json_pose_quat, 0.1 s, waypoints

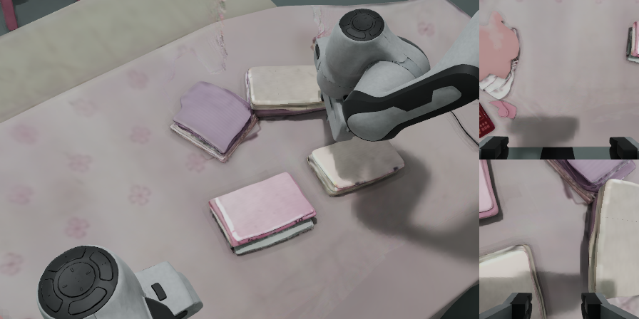R 577 -241 143, 16 -6 -99, 89 -42 17, 39. L 329 322 308, 2 0 -100, -1 -100 0, 78. Camera 128 291 1019, 43 -30 -85, -56 -83 0
{"right": {"position": [0.577, -0.241, 0.143], "rotation": [0.068, 0.840, 0.536, 0.049], "gripper": 0.039}, "left": {"position": [0.329, 0.322, 0.308], "rotation": [0.002, 1.000, -0.005, 0.010], "gripper": 0.078}}

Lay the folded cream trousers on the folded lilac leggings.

{"right": {"position": [0.667, -0.232, 0.150], "rotation": [0.102, 0.866, 0.486, 0.055], "gripper": 0.040}}
